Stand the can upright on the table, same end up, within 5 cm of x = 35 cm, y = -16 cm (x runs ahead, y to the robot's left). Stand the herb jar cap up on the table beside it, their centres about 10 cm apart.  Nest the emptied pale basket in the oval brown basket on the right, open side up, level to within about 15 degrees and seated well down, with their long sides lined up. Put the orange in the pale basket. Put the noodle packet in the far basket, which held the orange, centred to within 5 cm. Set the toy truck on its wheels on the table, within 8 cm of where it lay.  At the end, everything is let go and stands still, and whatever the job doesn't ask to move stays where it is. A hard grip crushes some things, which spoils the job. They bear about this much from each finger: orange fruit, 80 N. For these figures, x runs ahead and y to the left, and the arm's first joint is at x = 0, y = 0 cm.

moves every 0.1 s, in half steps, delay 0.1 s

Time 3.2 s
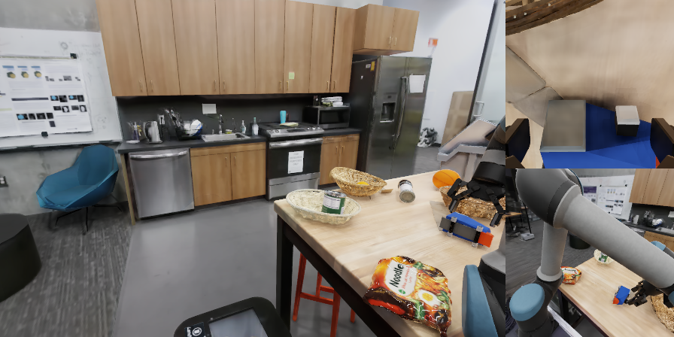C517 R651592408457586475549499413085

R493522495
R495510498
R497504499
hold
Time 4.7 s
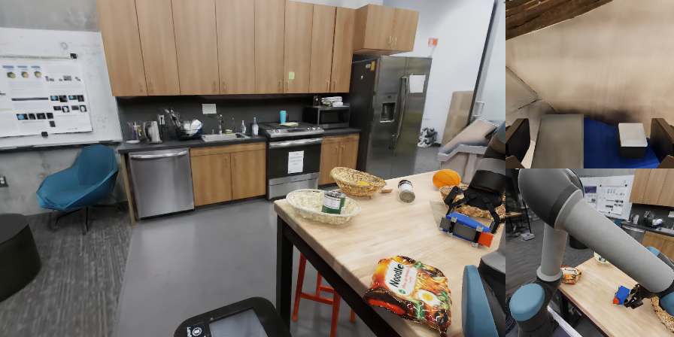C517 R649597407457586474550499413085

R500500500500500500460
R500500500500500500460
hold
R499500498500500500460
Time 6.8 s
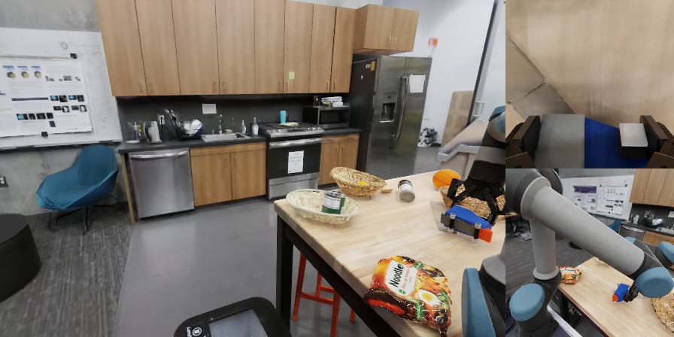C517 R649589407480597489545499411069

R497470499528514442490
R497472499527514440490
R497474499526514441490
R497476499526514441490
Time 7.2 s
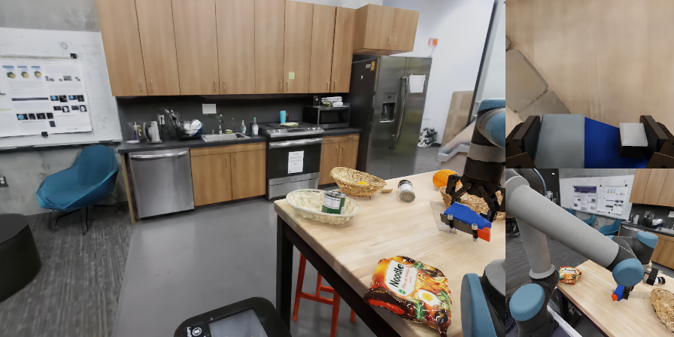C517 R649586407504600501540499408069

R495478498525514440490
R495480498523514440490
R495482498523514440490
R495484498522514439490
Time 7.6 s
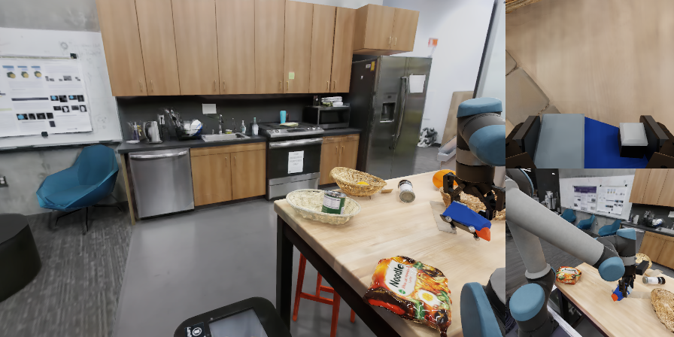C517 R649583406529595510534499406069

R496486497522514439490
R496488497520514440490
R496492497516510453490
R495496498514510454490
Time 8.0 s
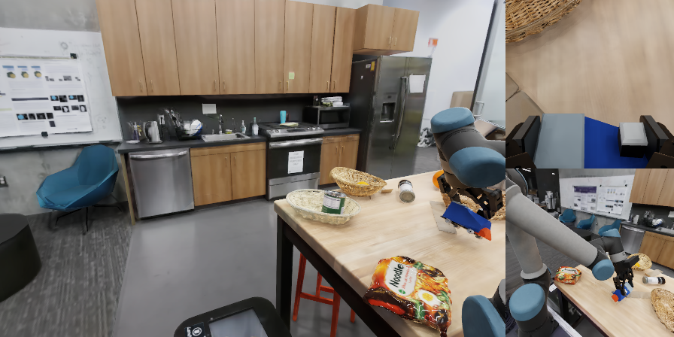C517 R649582406553583515528500404069

R495498498513510452490
R495500498512510451490
R494502497512510451490
R494502497511510456490
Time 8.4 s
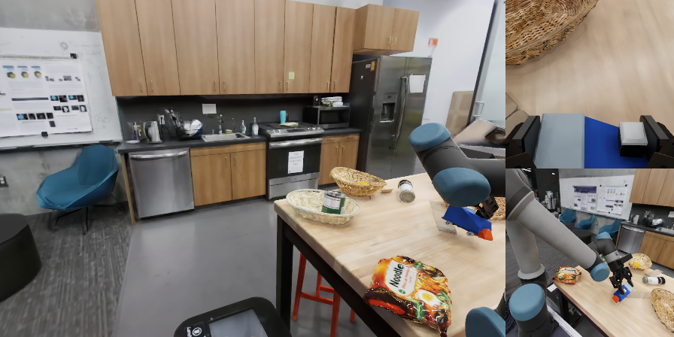C517 R648581406569570517524500403069

R494504497511510453490
R494504497511510451490
R495504498508508460490
R495502498506506469490
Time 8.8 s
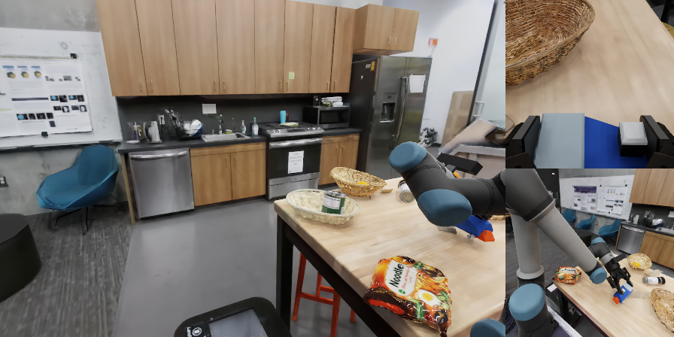C517 R648581405582555517520500402069

R496502500504504482490
R496502500502502490490
R498504501
R498504501
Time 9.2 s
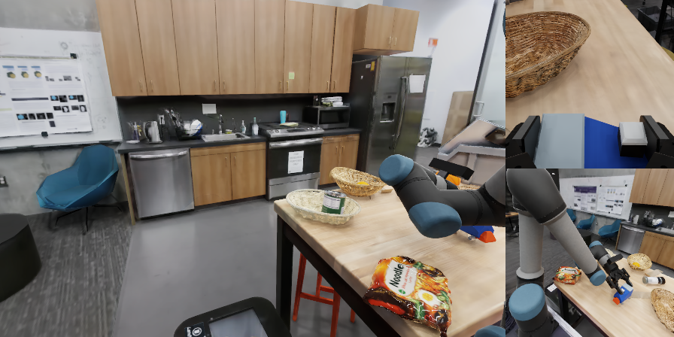C517 R648581405587546516518500402069

R498504501
hold
hold
hold
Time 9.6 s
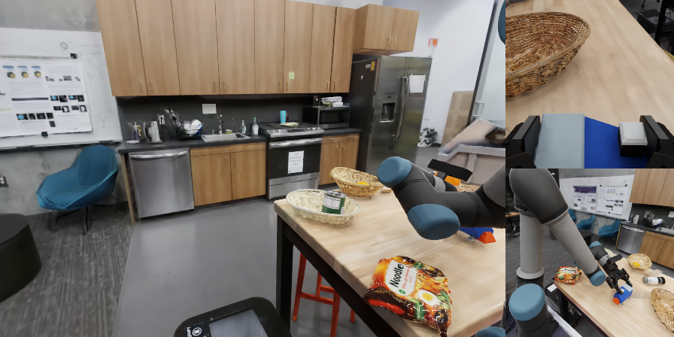C517 R648581405588545516518500402069

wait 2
R500510500
R500522500501500502490
R500522500
R500520500501500502516
R502514499501500502516
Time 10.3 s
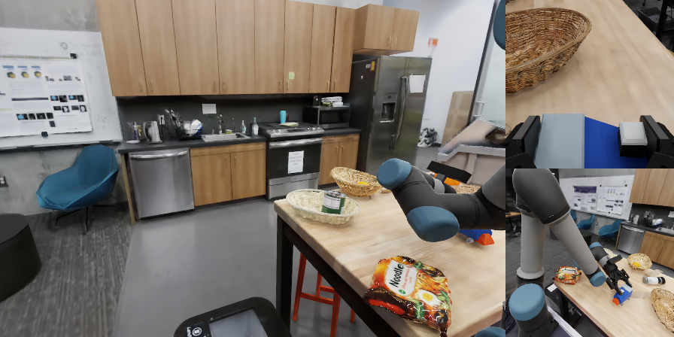C517 R647583405588546516518500402069

R502508499501500502516
R502504499500500500516
R502504499500502500516
hold
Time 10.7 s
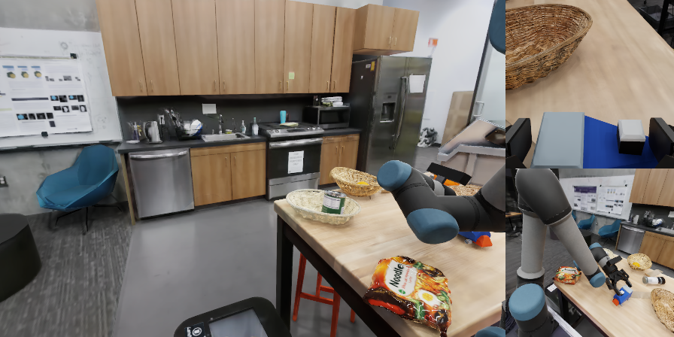C517 R647584405587546517518501402084

hold
hold
hold
hold
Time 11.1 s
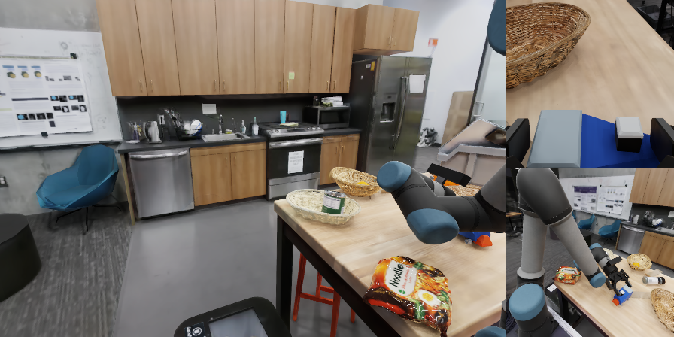C517 R647585405587546516517501402085

hold
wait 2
R485472497
R469448494
R454424490
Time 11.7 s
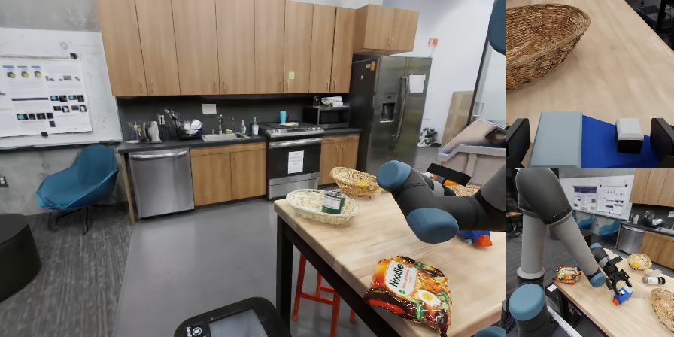C517 R647584405588546515517501401085

R443406490
R452378491492488511500
R465356494483478520500
R478382496483480520500
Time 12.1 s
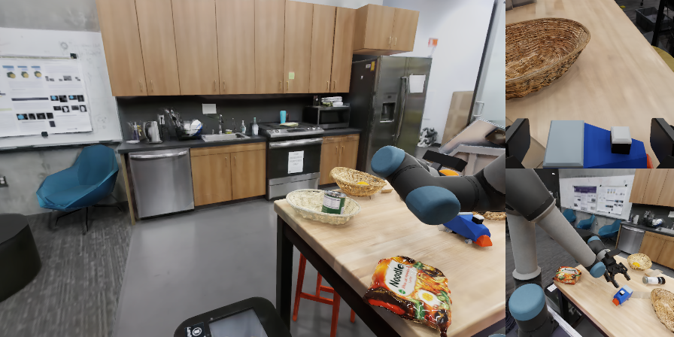C517 R642574404587547516518500402085

R486414496488484515500
R494448497492490511500
R496472497497494506500
R497486499
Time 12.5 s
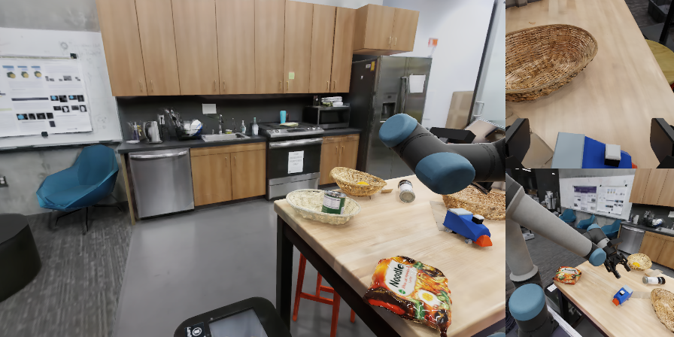C517 R640562404582554519525495403085

R497494499
R500496500
hold
hold
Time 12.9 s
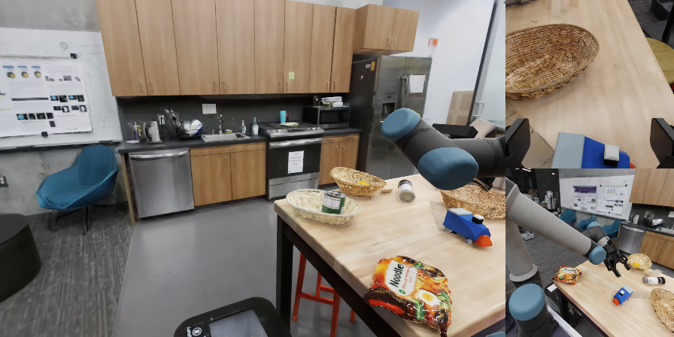C517 R640561404581555519526495404085

hold
hold
hold
hold
hold
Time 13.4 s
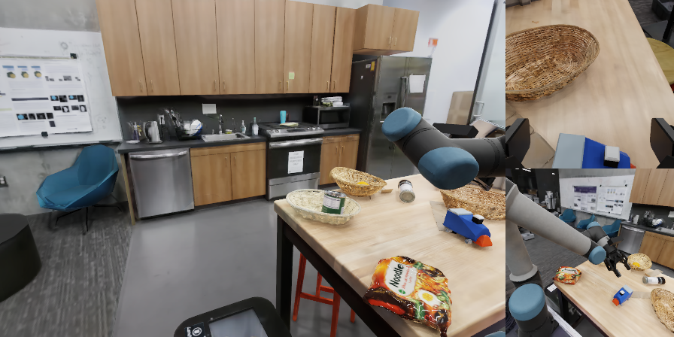C517 R640560404581555520526496404085

hold
R494508506496498502500
R480516522490492507500
R458530545477482517500
R428544570465470528500
R395558592452456541500
R360566603439446552500
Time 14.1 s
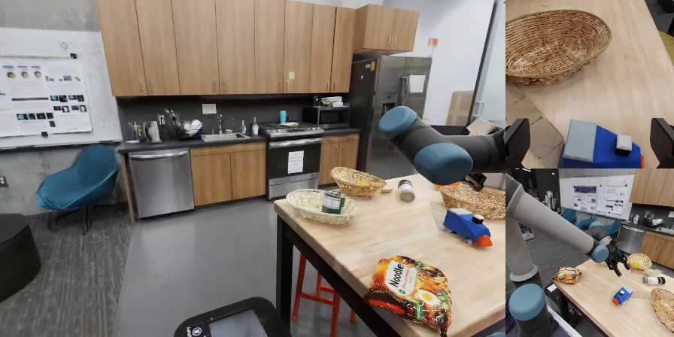C517 R636564409576561520532490406085

R326570608433436562500
R297566600428430570500
R275556587427426577500
R259542571429424580500
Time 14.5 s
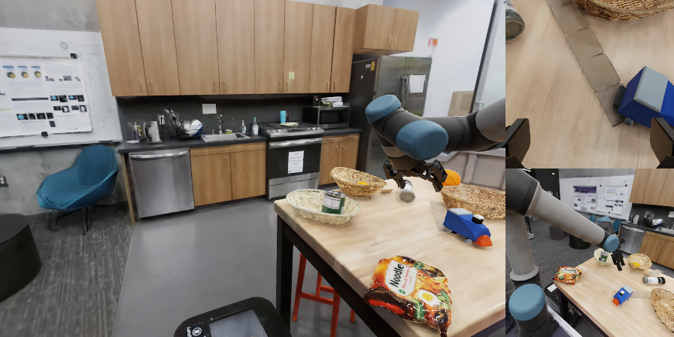C517 R617572421554582516558477422085

R252524554435426582500
R257504538441430581500
R271488524448438577500
R296478513457448568500
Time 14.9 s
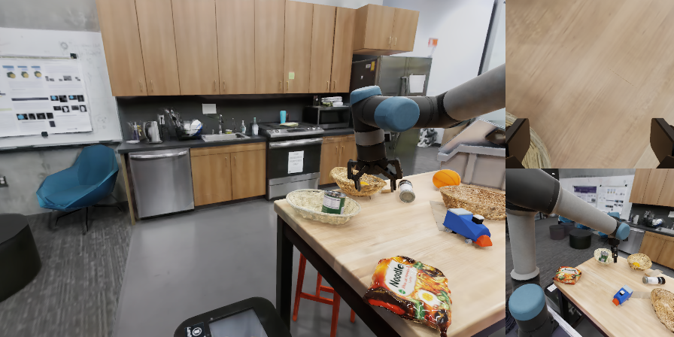C517 R589576429520598502585483450085

R331474506466458559500
R374476501476470544500
R416482499485480528500
R450488499491488516500
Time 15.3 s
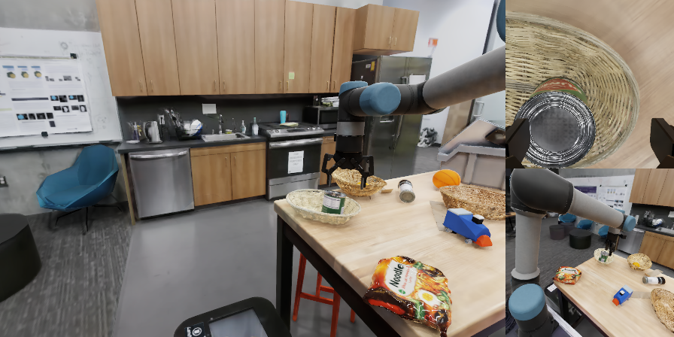C517 R568574430496599488595500468085

R472492499496494509500
R484494499497496504500
R490496498
R493498499
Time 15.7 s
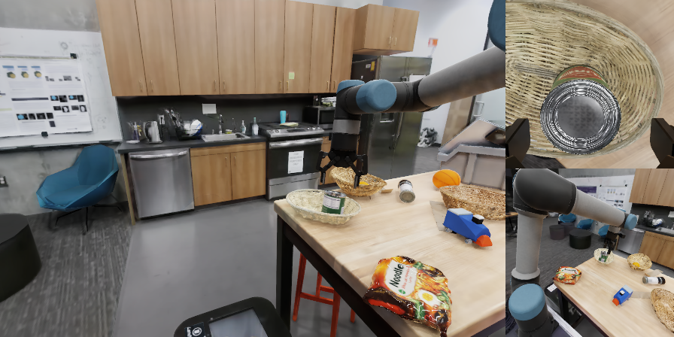C517 R564573430492599485596504471085

R495498498
R496498500
hold
hold
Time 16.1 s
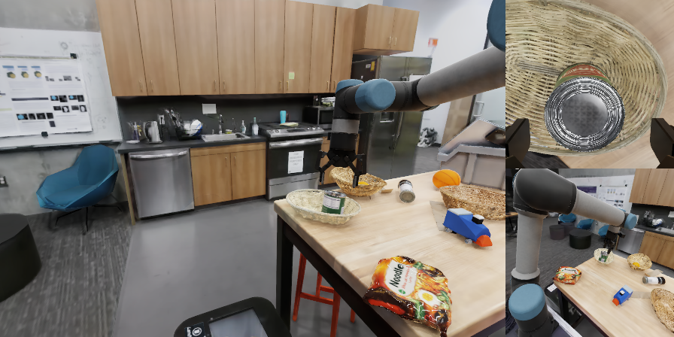C517 R563573430492598485596504472085

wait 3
R496528497
R487578489
R483604484
R484592483
R489568488
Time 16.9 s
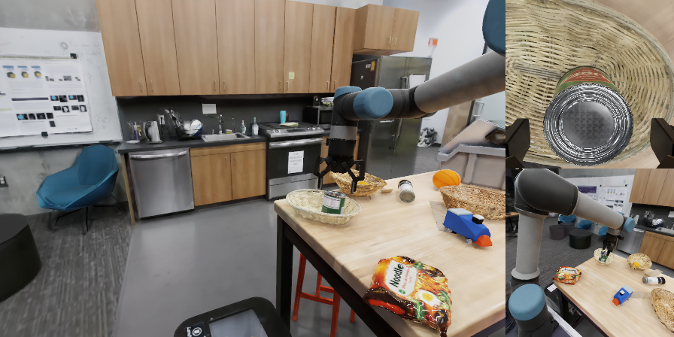C517 R562579430492599485596504472085

R494540492
R497522495
R498512496
R500506496
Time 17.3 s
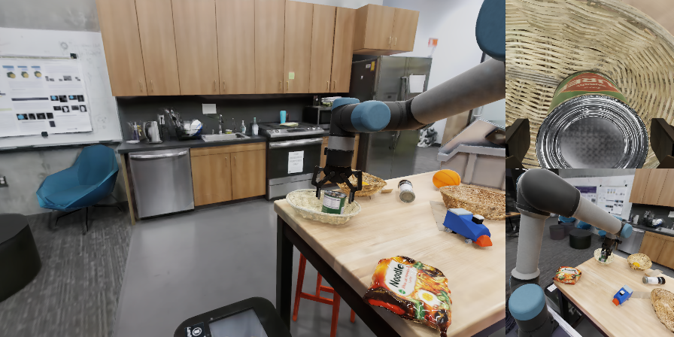C517 R561585429492599485596504472085

R500504496
hold
hold
hold
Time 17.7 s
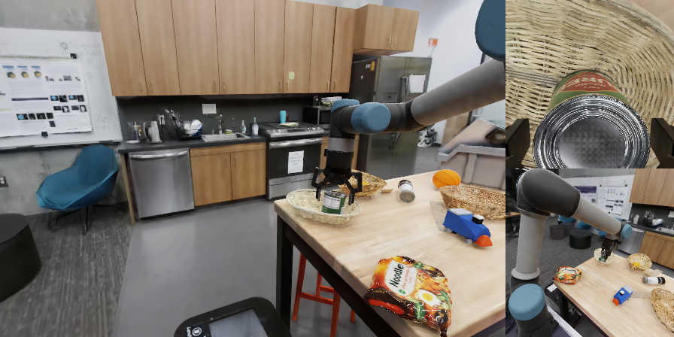C517 R561586428492598485596504472085

hold
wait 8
R499498503501500502460
R499500503500500500460
R499500503500500500460
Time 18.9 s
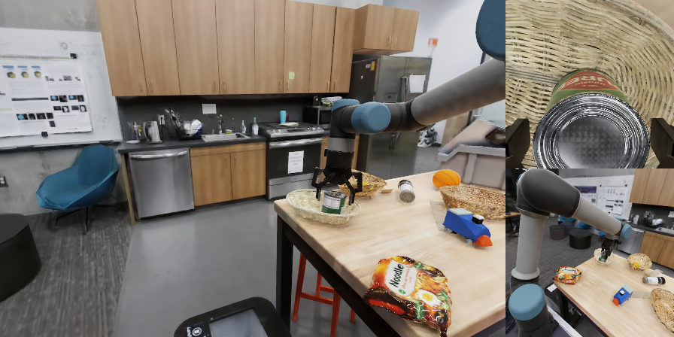C517 R561586428492598485596504472085

hold
R501502502500500500460
R502502499500500500460
R502502499500500500460
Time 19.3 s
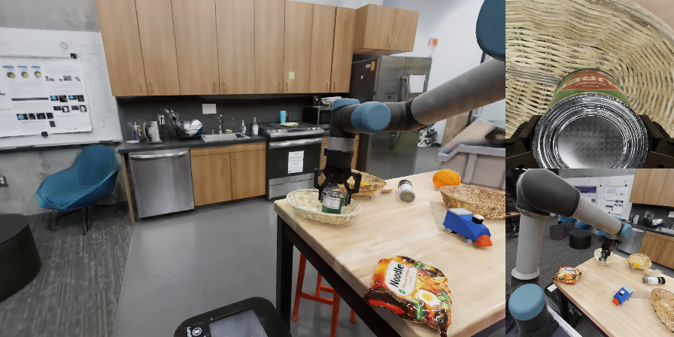C517 R561585428491599485596504472064

R502502499500500500460
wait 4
R503470501
R505436504
R504404507
R506380511
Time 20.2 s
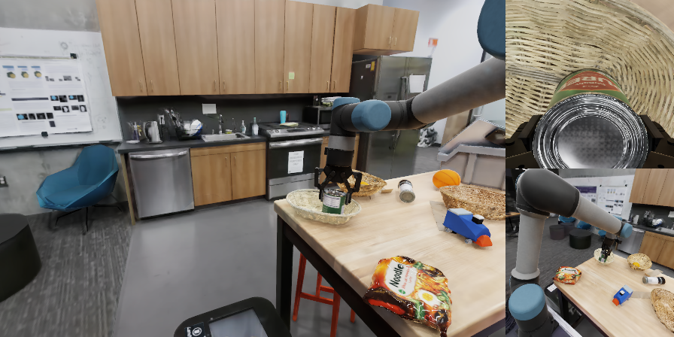C517 R561583428491598485596504472064

R531370490506484499490
R559366471513470495490
R556396468513470495490
R543428475510476497490
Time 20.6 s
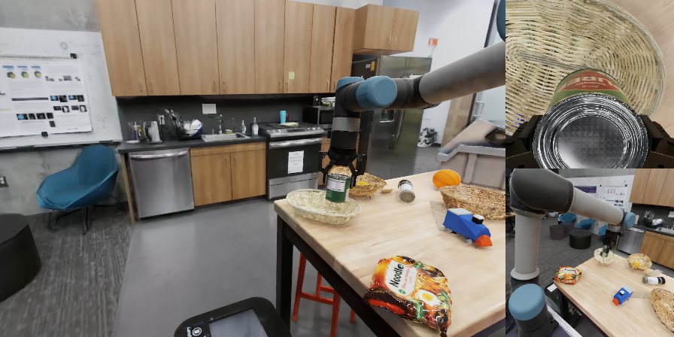C517 R564569428493599486597504477064

R527458483506486499490
R513476491504492500490
R506486494
R503492496
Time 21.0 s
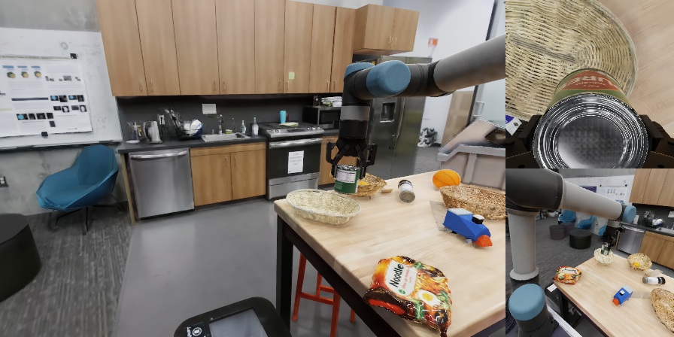C517 R568563425495599489599504484064

R502494499
hold
hold
hold
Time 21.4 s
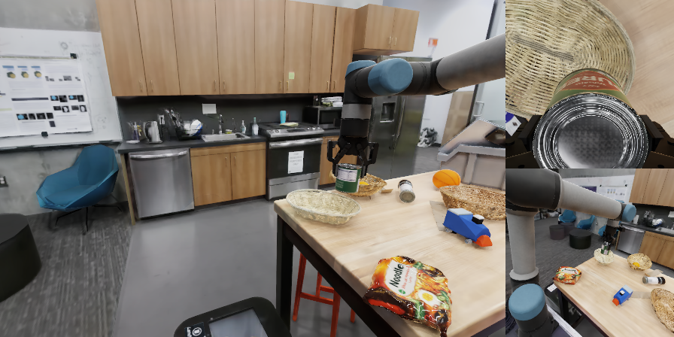C517 R569562425495599490599504485064

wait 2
R512506498
R547516486502494499490
R595534466506486499490
R646552439509476500490
R685572409512470498490
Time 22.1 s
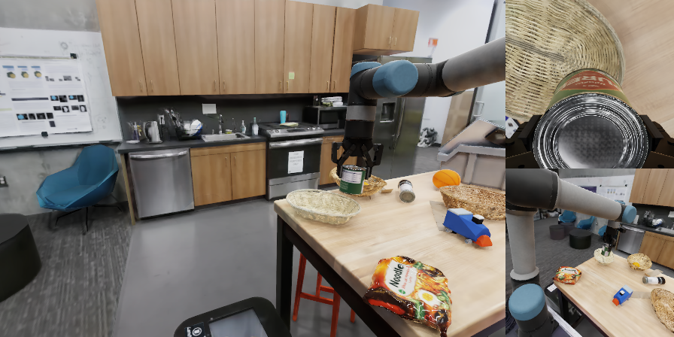C517 R574564423495599491599504487064

R704590381514464497490
R660574400512470496490
R651582384511470494490
R633586380511470494490
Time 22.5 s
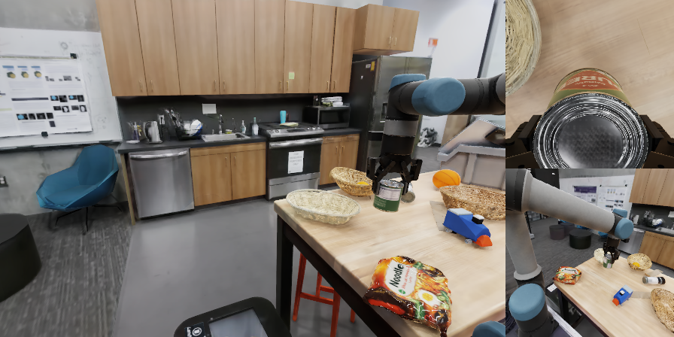C517 R596572412497600495600503501064

R620584380508472494490
R595572398506476494490
R563552426504484495490
R535532454503490496490
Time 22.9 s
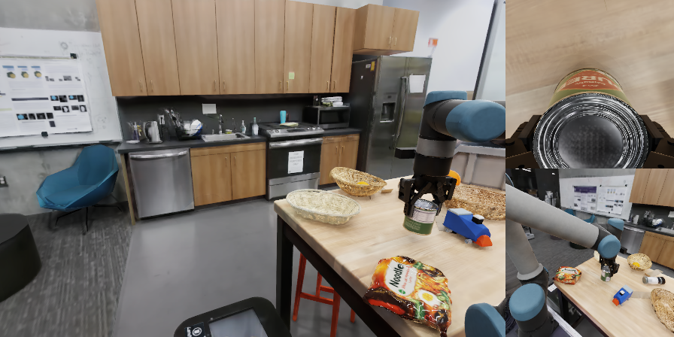C517 R611582399500600499599501512064

R516518475
R508508489
R503504494
R501502497
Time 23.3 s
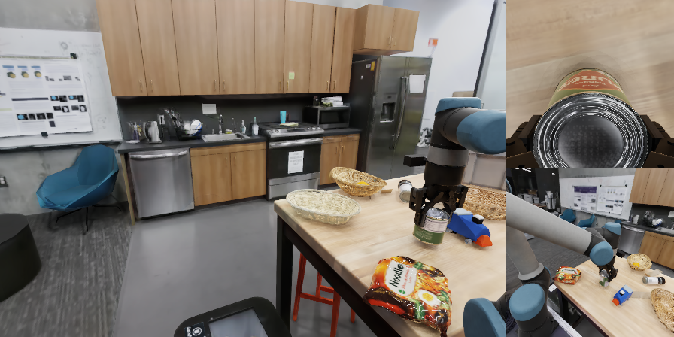C517 R614585395501600500599499515064

hold
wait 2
R500512500
R500524500
R500530500499500503490
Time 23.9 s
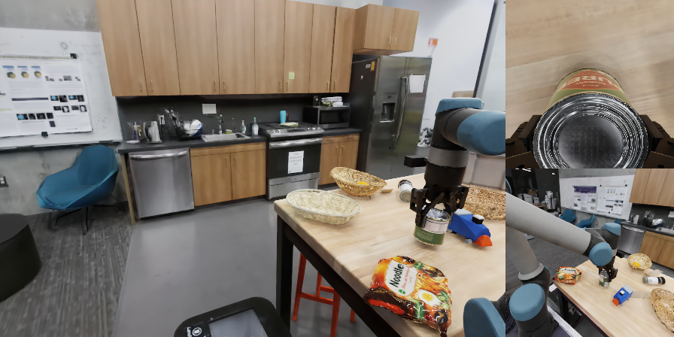C517 R614585394501600500599499515064

R500526500499500503521
R500520500499500503521
R500512500498502501521
R498508501498502501521
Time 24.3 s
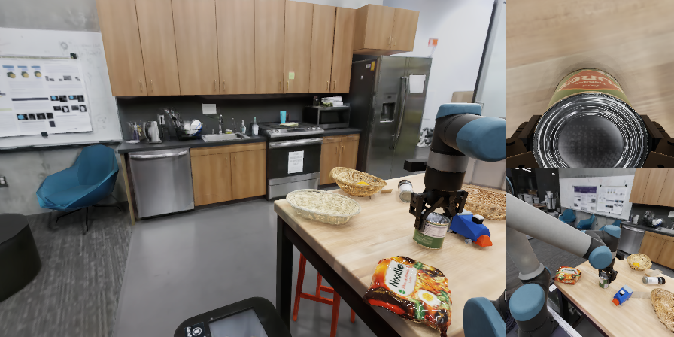C517 R614588394500600500599500515064

R498504501498502501520
R498504501498500501505
hold
hold
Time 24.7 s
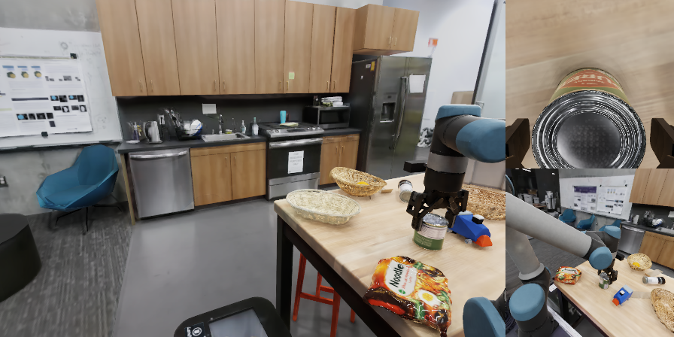C517 R614589394500600499599500515085

hold
hold
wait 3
R500454500
R500408500
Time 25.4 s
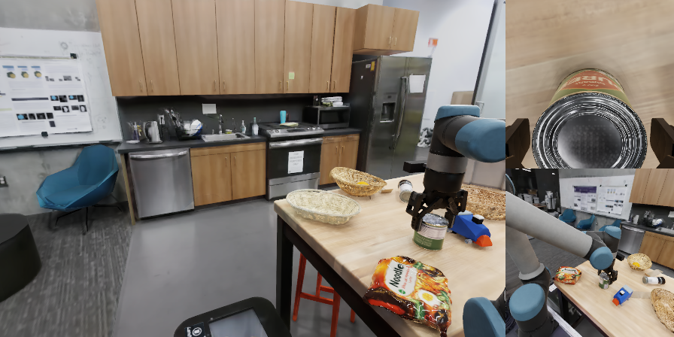C517 R614589395500600499599500515085

R469382510506488490460
R439368521513476482460
R441396520513476482460
R452428516510482485490
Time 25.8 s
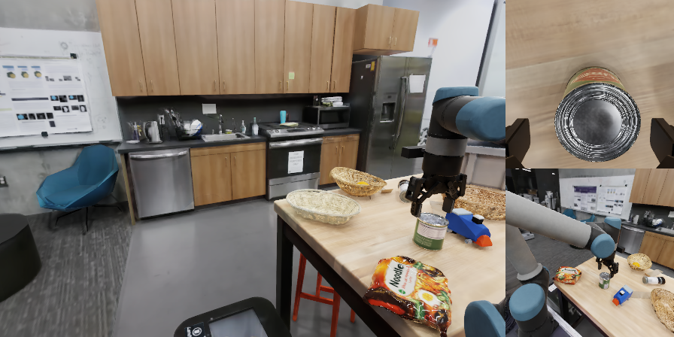C517 R611577396503600501598497519079

R471458509507488492468
R486478503504494495484
R494490501
R498494501
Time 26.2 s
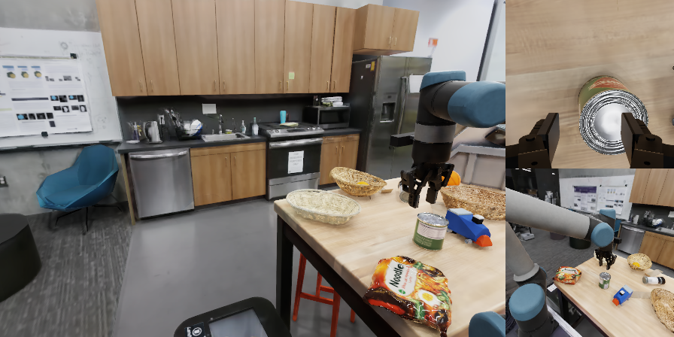C517 R606571397507600504596492526044

hold
hold
hold
hold
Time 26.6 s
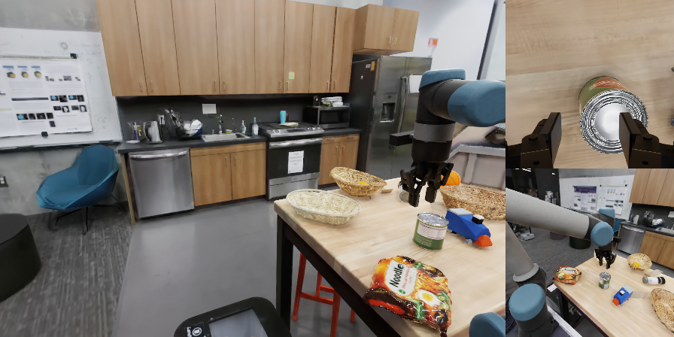C517 R606570397508600505596491526042

R497502504501498497500
R482506517503490492500
R457510534504478482500
R423516556507462471500
R385520574512448462500
R344524585517438455500
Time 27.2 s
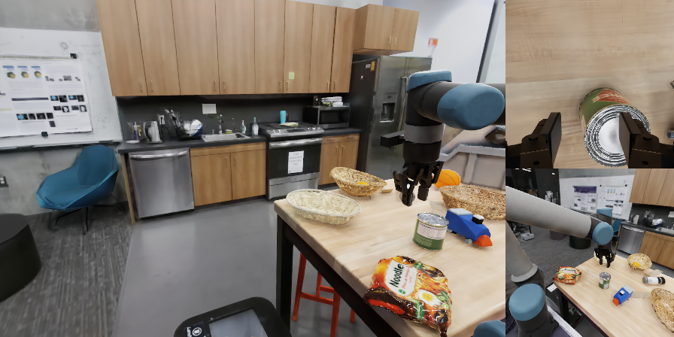C517 R602570401514599508593484533042

R302526587524430451500
R266528576530426450500
R309522553525442462500
R294522534528444463500
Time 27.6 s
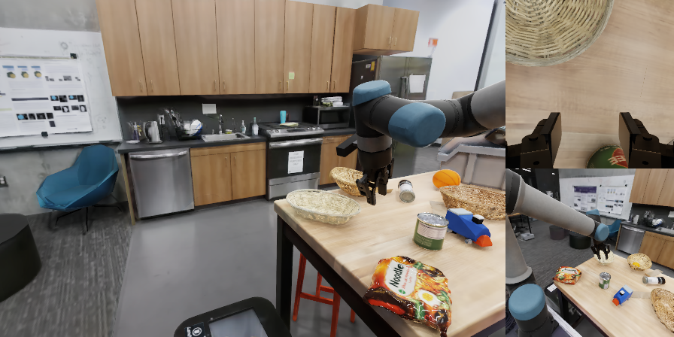C517 R581573411529593523576463554042

R288522515530448466500
R283522499531448468500
R297522488529454473500
R337518482524464481500
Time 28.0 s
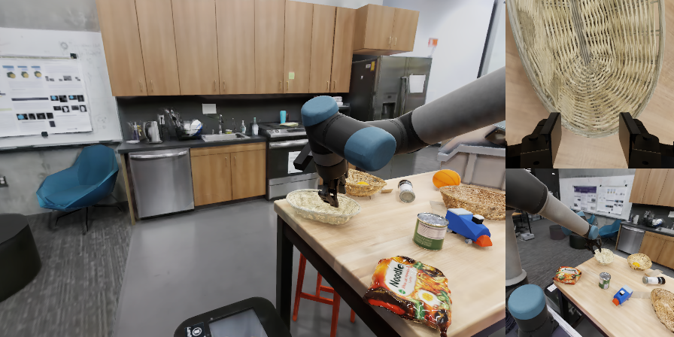C517 R556575415534584541556446564042

R390514484514476488500
R434510487508486494500
R467508493503492496500
R485508497
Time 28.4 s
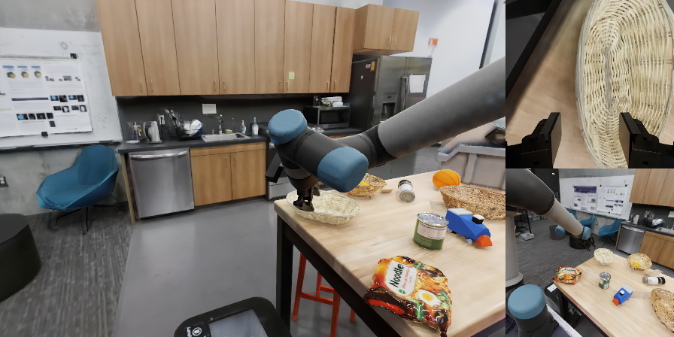C517 R540576413534579552544438565042

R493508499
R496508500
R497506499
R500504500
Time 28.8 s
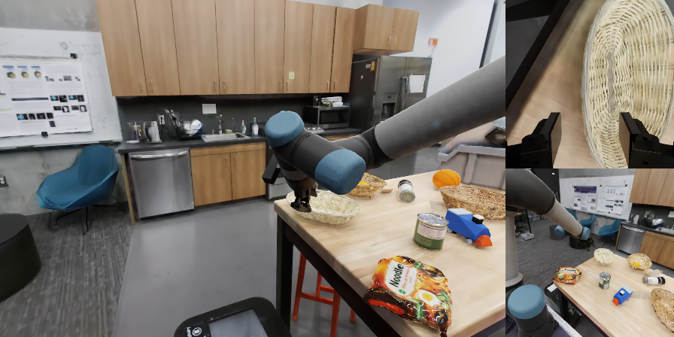C517 R539576413533578552543438565042

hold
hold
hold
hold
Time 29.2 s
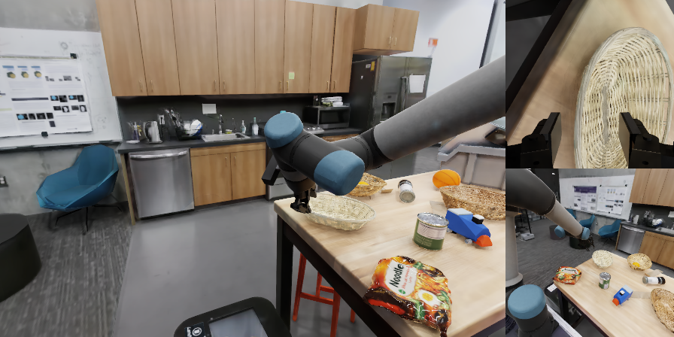C517 R539577413534578552543438566042

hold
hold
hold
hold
